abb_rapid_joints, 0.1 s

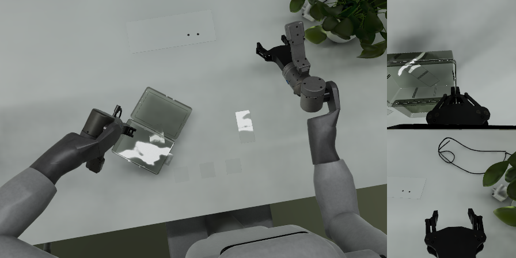R joints 8 7 -2 -86 4 40 8, 574 -217 114, 81 13 -58, 14 -99 -2, 72. L joints -81 58 114 -97 89 -50 -11, 394 261 77, 13 -8 -99, 59 81 1, 1. Camera 220 83 1131, 13 -2 -99, -16 -99 0
T_ROB_R: MoveAbsJ [7.8,7.2,-1.9,-85.9,4.2,39.8,7.9], vmax, fine, tool0;
T_ROB_R: g_MoveTo 72.4;
T_ROB_L: MoveAbsJ [-80.6,58.2,113.8,-97.3,89.0,-49.7,-10.8], vmax, fine, tool0;
T_ROB_L: g_MoveTo 1.3;

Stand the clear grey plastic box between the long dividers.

T_ROB_L: MoveAbsJ [-75.9,54.3,108.8,-101.3,67.1,-44.9,-35.1], vmax, fine, tool0;
T_ROB_L: g_MoveTo 0.0;
